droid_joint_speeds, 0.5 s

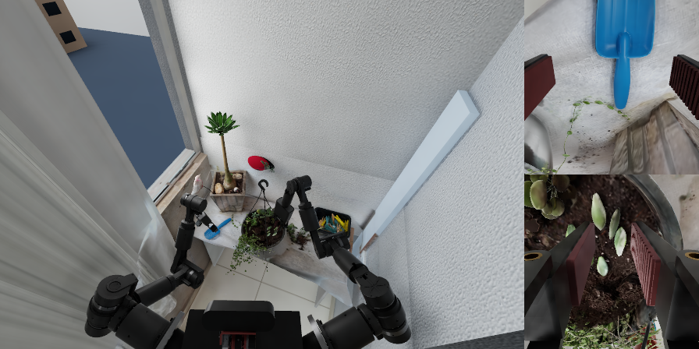R joints -39 88 100 -82 20 126 77, 503 -132 144, -2 12 -99, -76 -65 -7, 28. L joints 29 110 -106 -86 10 124 -156, 527 252 110, 19 -13 -97, 71 70 5, 84. Camera -128 -46 1254, 68 0 -73, 1 -100 1

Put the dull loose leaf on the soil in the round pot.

[-0.09, -0.32, 0.22, -0.23, 0.19, 0.38, -0.18, 0.65, 0.00, 0.00, 0.00, 0.00, 0.00, 0.00, 0.00, 0.00]
